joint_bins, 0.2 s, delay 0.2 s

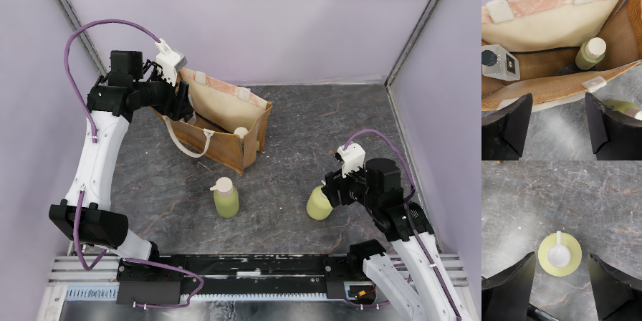R joints 14 34 41 -44 -12 -8, 194 -225 205, 71 40 -58, 48 -88 0, 57. L joints -7 88 103 -56 28 21, 375 190 344, 60 -56 -58, -67 -74 3, 61. Camera -171 18 979, 50 2 -87, 0 -100 -2

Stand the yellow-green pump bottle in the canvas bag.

128 128 128 128 128 128 174 129 114 114 134 107 114 182
